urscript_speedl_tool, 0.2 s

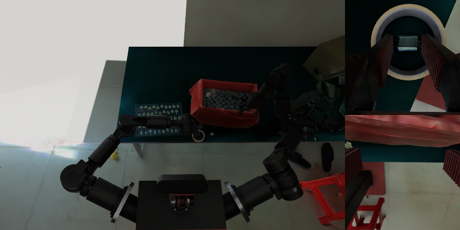R 467 1061 584, 0 100 2, 100 0 0, 86. L 186 1272 538, 29 95 11, 36 0 -93, 34. Camera 1301, 1 88 48, 100 -1 0

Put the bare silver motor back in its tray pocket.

speedl(in_tool([0.000, 0.000, 0.000, 0.00, 0.00, 0.00]), a=5) # right
rq_move(0) # right
speedl(in_tool([-0.005, 0.001, -0.050, 0.00, 0.00, 0.00]), a=5) # left
rq_move(153) # left
